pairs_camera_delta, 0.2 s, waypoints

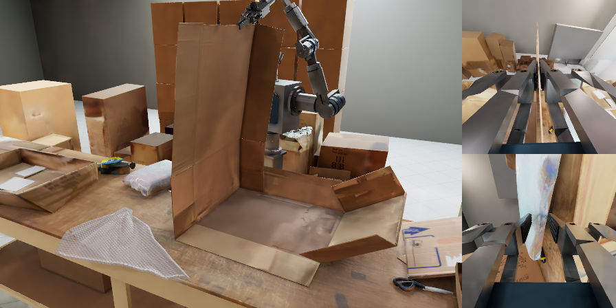R -275 69 2132, -48 59 -64, 18 79 59, 31. L 39 -558 1514, -49 64 -59, -87 -29 41, 4. Camera 862, 0 -94 -34

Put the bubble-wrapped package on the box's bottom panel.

R: position x=+4 y=-4 z=+13 rotation rx=+0.1 ry=-0.6 rz=-0.1 grip=-31 | L: position x=+0 y=+0 z=+0 grip=-4
